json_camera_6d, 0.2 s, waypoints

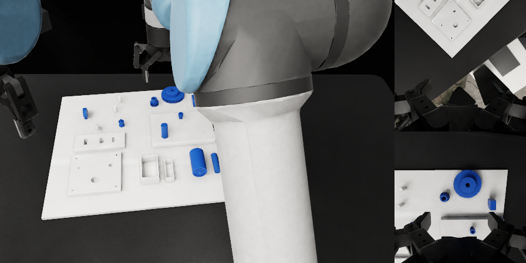R -77 -133 984, -1 72 70, 99 -7 9, 85. L -277 -21 589, -3 72 70, 77 46 -45, 85. Camera 697, 1 -71 -70
{"right": {"position": [-0.077, -0.133, 0.984], "rotation": [-0.116, -0.694, 0.710, 0.993, -0.074, 0.090], "gripper": 0.085}, "left": {"position": [-0.277, -0.021, 0.589], "rotation": [0.641, -0.521, 0.564, 0.767, 0.462, -0.446], "gripper": 0.085}}

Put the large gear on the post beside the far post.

{"right": {"position": [-0.065, -0.126, 1.052], "rotation": [-0.126, -0.694, 0.709, 0.992, -0.081, 0.097], "gripper": 0.085}, "left": {"position": [-0.277, -0.021, 0.589], "rotation": [0.641, -0.520, 0.564, 0.767, 0.462, -0.446], "gripper": 0.085}}
